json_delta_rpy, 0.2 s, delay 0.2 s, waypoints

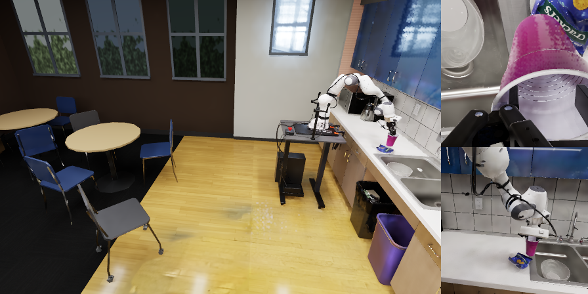R 542 -432 197, 38 -5 -92, 13 99 0, 53. Camera -818 -2785 1165, -12 88 -45, 99 13 0

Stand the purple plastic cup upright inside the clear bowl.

{"arm": {"position": {"x": 38.4, "y": -136.1, "z": -10.0}, "rotation": {"roll": -0.1, "pitch": 0.7, "yaw": -25.9}}}
